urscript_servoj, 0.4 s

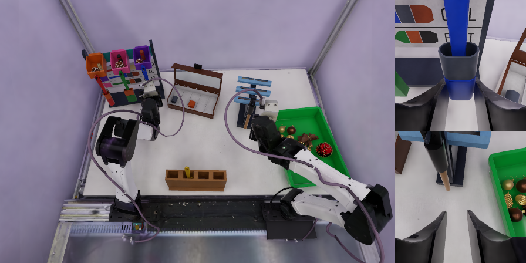R joints 38 60 43 -19 38 24, 292 -192 191, 87 -8 -49, -9 -100 0, 28. L joints -12 112 48 61 -22 -2, 514 262 134, 98 18 -6, 18 -98 2, 33. Camera -157 29 973, 48 2 -88, 0 -100 -3
servoj([0.6685, 1.0461, 0.7516, -0.3367, 0.6658, 0.4143]) # right
rq_move(175) # right
servoj([-0.2118, 1.9572, 0.8401, 1.0639, -0.3887, -0.0390]) # left
rq_move(160) # left

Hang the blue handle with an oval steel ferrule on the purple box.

rq_move(171) # right
servoj([-0.2107, 1.9950, 0.8392, 1.1164, -0.3904, -0.0176]) # left
rq_move(255) # left
